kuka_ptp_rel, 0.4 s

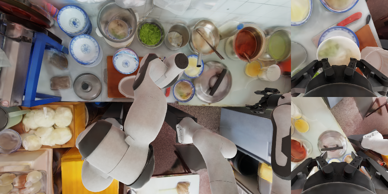R joints -22 -44 -14 -148 -10 104 51, 255 -508 350, -1 0 -100, -82 57 1, 85. L joints -35 15 -4 -127 3 141 37, 425 -35 113, 0 3 -100, -84 55 2, 63. Camera 318 185 969, -9 -14 -99, 2 -99 14

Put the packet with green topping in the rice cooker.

L: PTP_REL {A1 4.29, A2 -2.02, A3 0.72, A4 1.99, A5 -0.23, A6 -3.73, A7 11.12}
L: GRIP(23.7)
